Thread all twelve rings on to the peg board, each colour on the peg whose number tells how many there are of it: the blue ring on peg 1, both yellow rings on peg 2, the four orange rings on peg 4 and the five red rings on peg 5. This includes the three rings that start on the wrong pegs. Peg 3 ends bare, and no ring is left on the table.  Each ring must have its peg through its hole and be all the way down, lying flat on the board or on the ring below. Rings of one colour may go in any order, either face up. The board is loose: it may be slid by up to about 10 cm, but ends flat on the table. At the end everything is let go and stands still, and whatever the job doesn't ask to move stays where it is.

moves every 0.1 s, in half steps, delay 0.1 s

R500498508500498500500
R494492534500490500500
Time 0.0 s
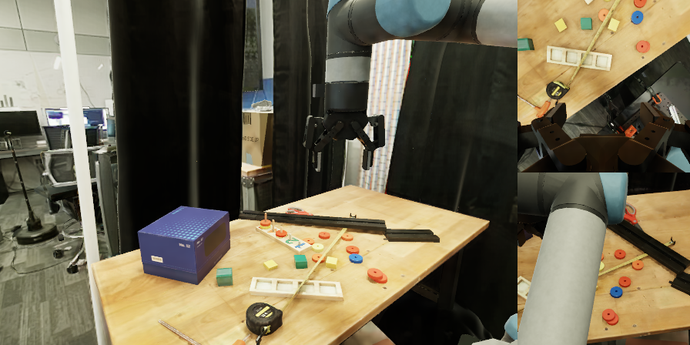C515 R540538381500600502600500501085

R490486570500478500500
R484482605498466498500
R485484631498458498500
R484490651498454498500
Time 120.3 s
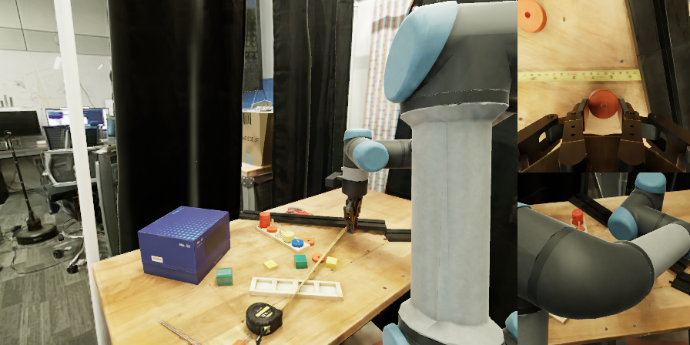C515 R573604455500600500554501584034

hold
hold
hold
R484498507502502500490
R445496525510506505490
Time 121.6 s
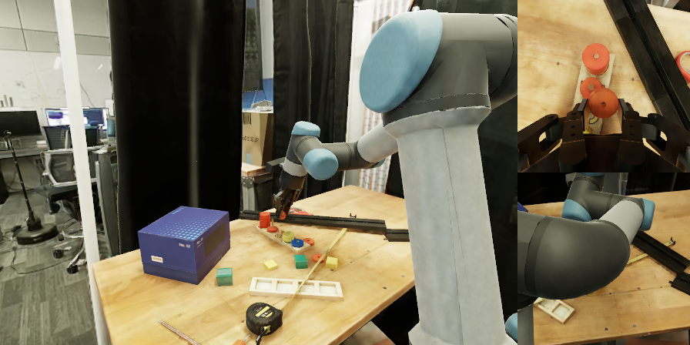C515 R515594467477594523567498574033

R486512501
R500514500
R500514500
R500514500
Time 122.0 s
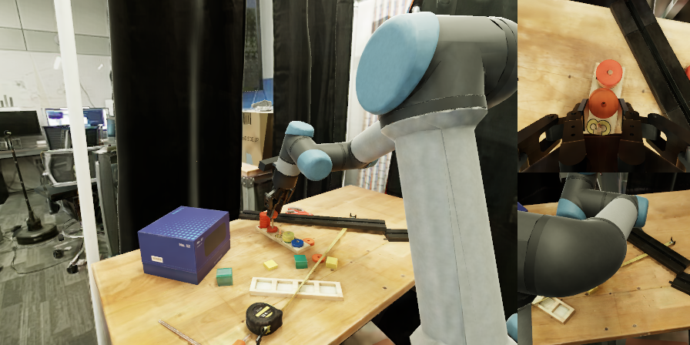C515 R511594467475594524567500574033

R500512500
R500508500
R500506500
R500504500
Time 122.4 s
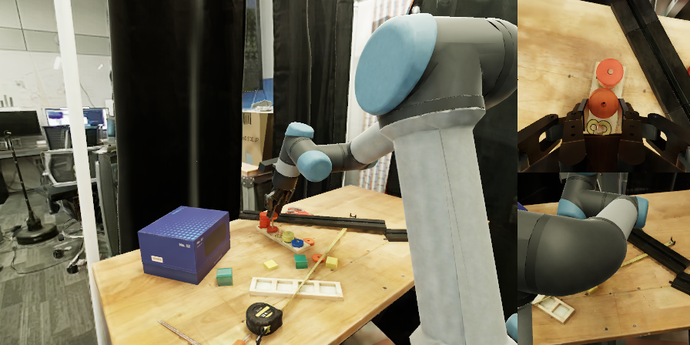C515 R511595467475594523567500574033

hold
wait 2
R502510500
R502518500
R502518500
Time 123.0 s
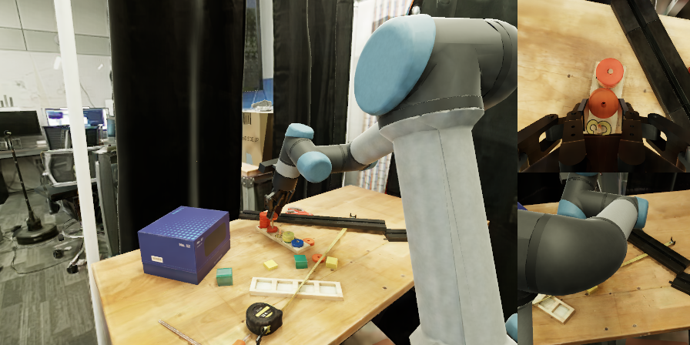C515 R511596467475594523567500574033

R500510500
R500504500
hold
R500502498
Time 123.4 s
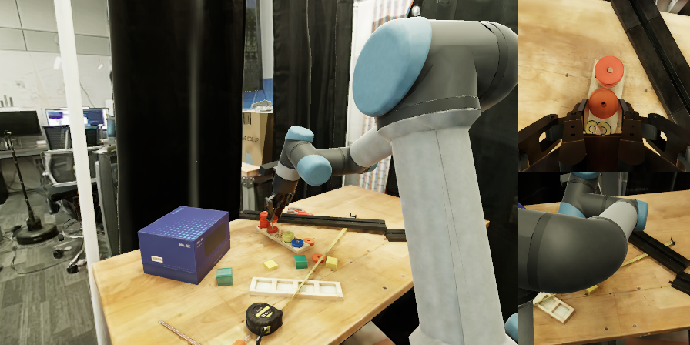C515 R511598467475594523567500574033

R500502498
R500504500
hold
hold
R500502500
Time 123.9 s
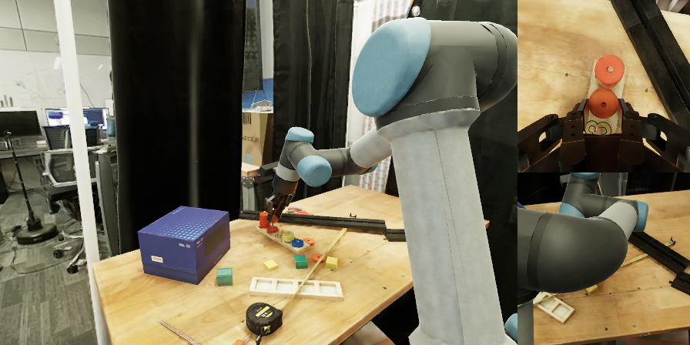C515 R511598467475594523567500574033

R500504500
R500504500
R500506500
R500506500
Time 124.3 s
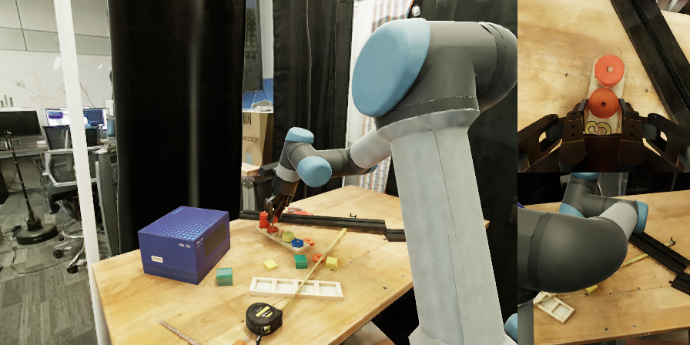C515 R511599467475594523567500574033

R498506500498500498490
R498504500491500489490
R498504502483500481490
R498502504479500475490
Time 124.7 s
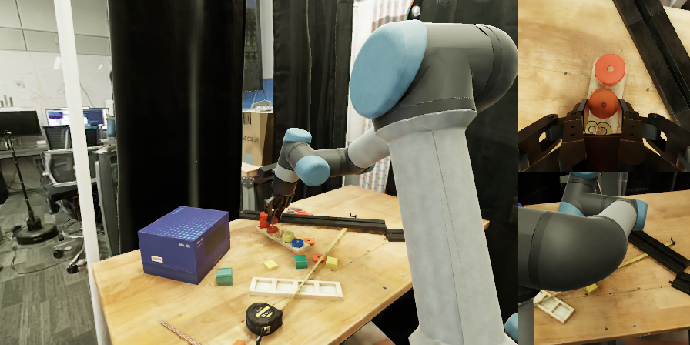C515 R511600467478596520567500574033

R496502504477500475490
R496502502475500473490
R496502502473500473490
R498508502485500481490
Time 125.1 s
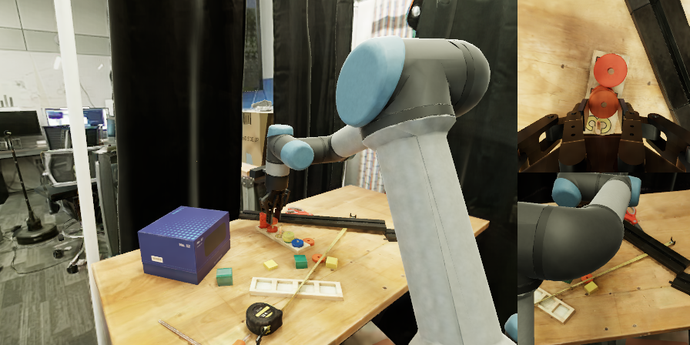C515 R511600468494600505567500574033

R498514502494500492490
R498520500
R498520498
R498520498
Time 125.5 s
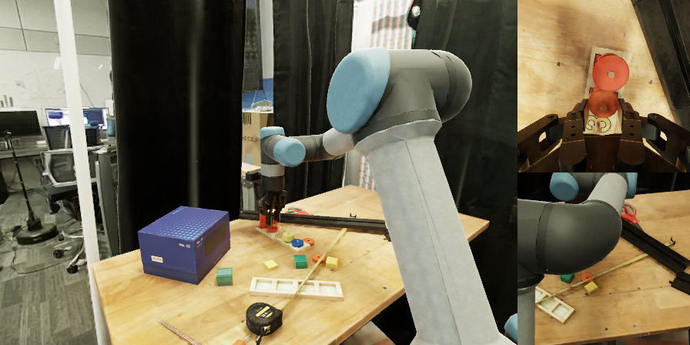C515 R511603468500600500567500574033

R498514498
R498510498
R500506498500500500518
R500504498500500500518
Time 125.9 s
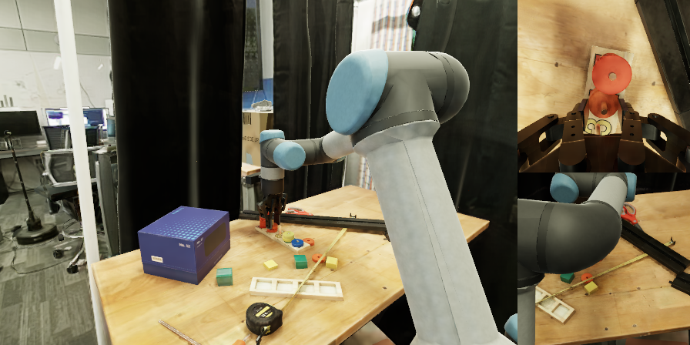C515 R511605468500600500567500574033

R500502498500500500518
R498500498500500500508
R498490498
R500482500
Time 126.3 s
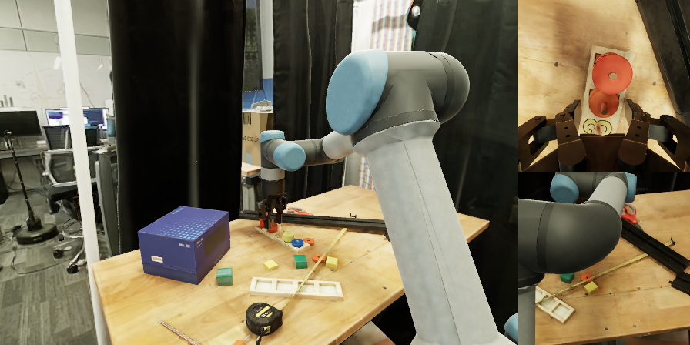C515 R511605468500600500567500574051

R500474500
R500470502
R498466502
R498462504
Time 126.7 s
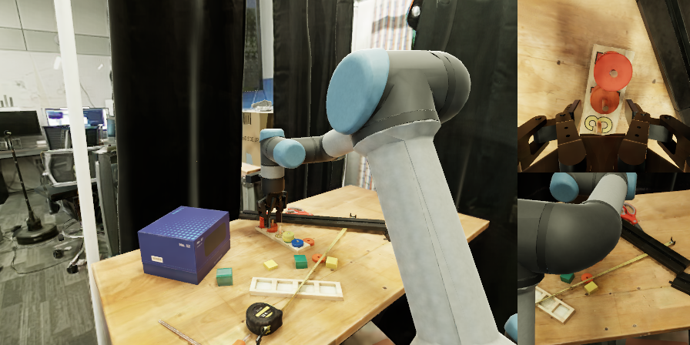C515 R511603467500600499567501574051

R498466504
R500474504
R500480502
R500482502
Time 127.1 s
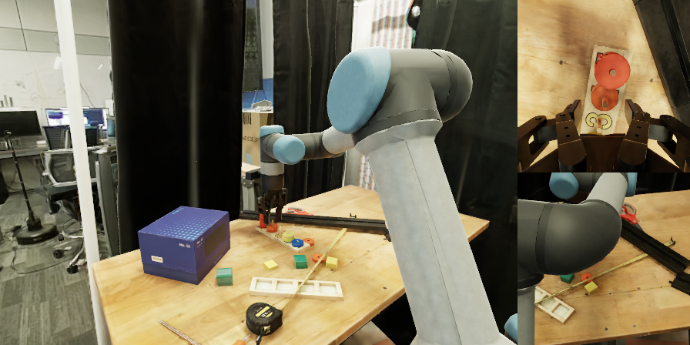C515 R511601468500600499567501574051

R500482502
R500484502
R500488502
R500492502
R500496500
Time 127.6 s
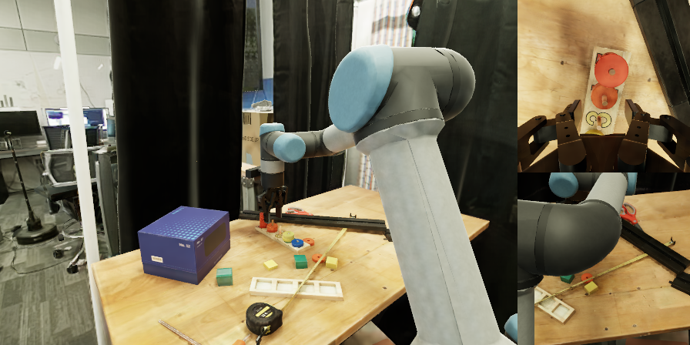C515 R511599468500600500567500574051

hold
hold
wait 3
R504500498500494500500
R510502497500488500500
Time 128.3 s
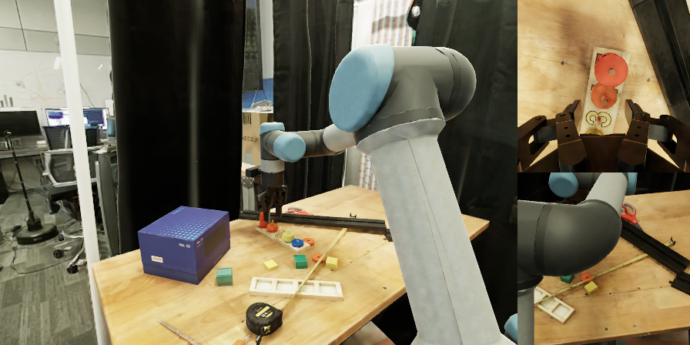C515 R511599468500600500567500574051

R516502493500480500500
R521504491500474500500
R525504487500466500500
R529506486500462500500
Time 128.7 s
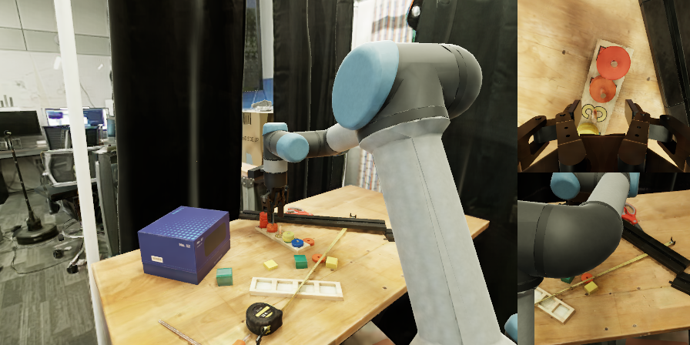C515 R513599467500600500557500582051

R531508484500458500500
R533508482500454500500
R535508480498450500500
R537508480498450500500
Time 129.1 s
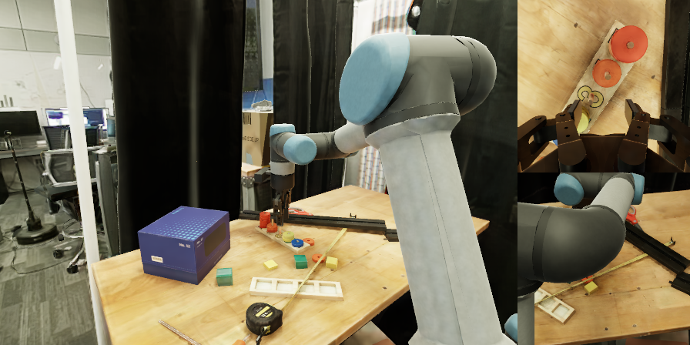C515 R519600464500600500532500595051

R537510478500448500500
R537510476500448500500
R537510474500446500500
R537510476500448500500
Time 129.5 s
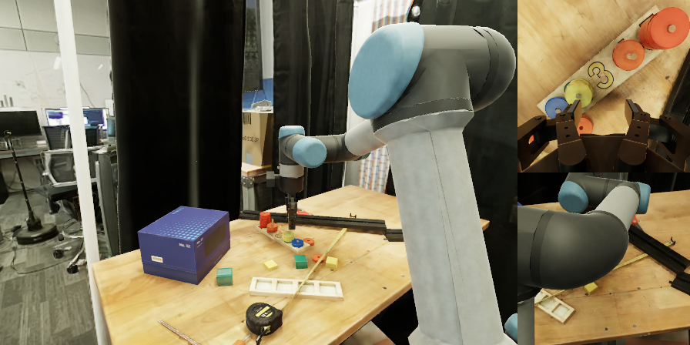C515 R526601460500600500499500600051

R535510476500450500500
R533510476500452500500
R529510478500456500500
R527510477500458500500
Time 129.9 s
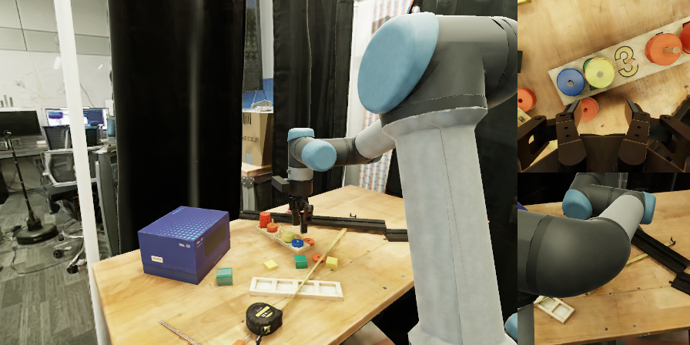C515 R532603455500600500468500595051

R523508481500464500500
R521508481500468500500
R517506485500474500500
R513506489500480500500
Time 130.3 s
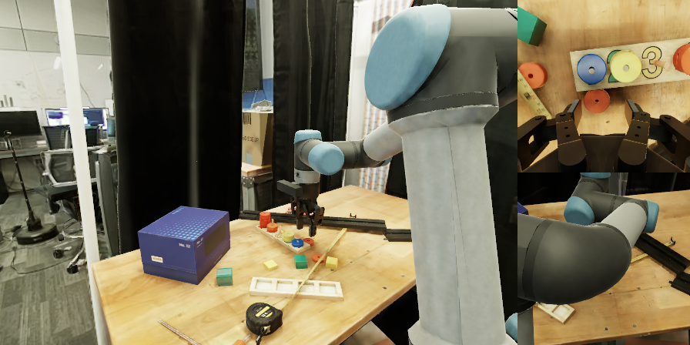C515 R536604452500600500447500585051

R508504494500490500500
R504504496
hold
hold
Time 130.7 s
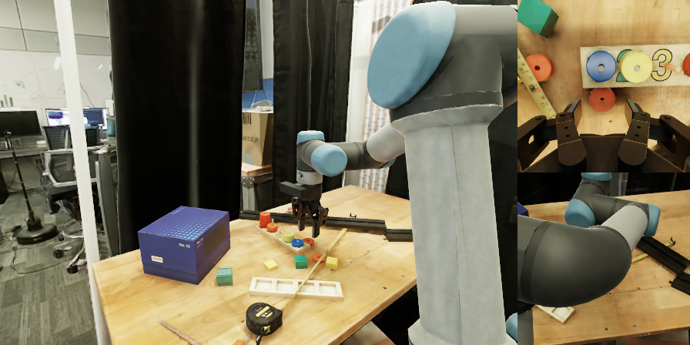C515 R537604451500600500442500581051

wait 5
R500512500
R500524500
R500532500
R500534500
R500532500
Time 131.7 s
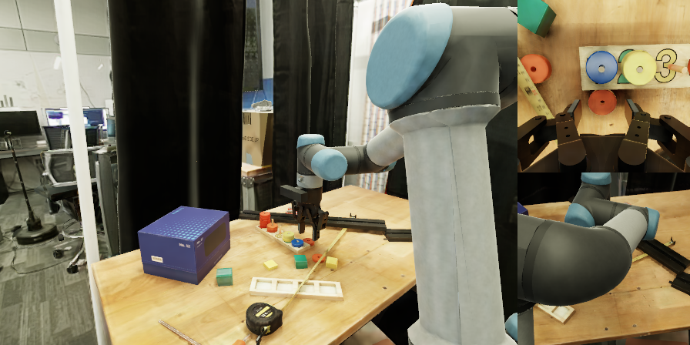C515 R537607451500600501442499581051

R500526498
R500518498
R500514498
R500514500
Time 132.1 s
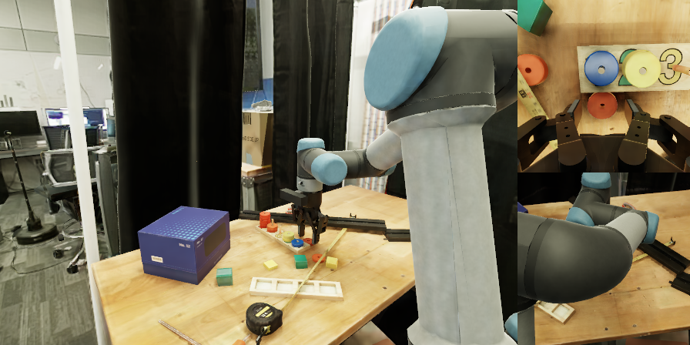C515 R537609451500600501442499581051

R500514500
R500510500
R500504500498500500466
R500500500498500500466
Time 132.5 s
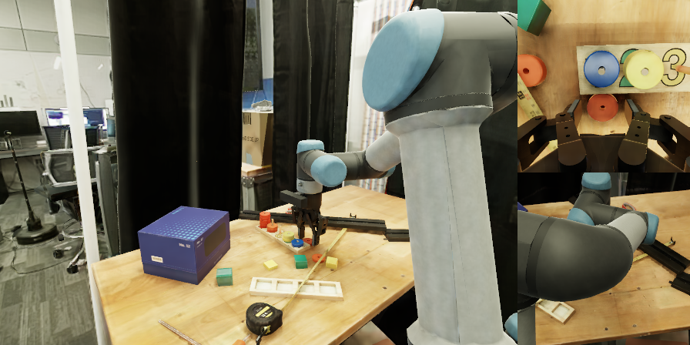C515 R537611451500600500442500581049

R500498500500500500469
R500498500500500500484
R500488500500500500484
R500476500500500500484
